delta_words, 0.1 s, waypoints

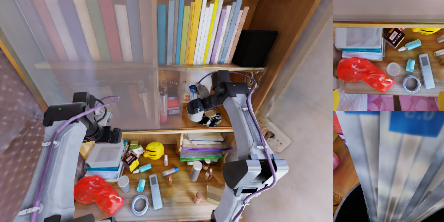R 163 330 510, -34 70 63, 89 2 46, 76. L -252 397 348, -4 88 47, 100 2 4, 93. Camera 872, 2 57 82, 100 -3 0

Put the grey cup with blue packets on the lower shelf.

R left 15 down 10 away 25 tipaway 2 tipright 1 close 12 L right 0
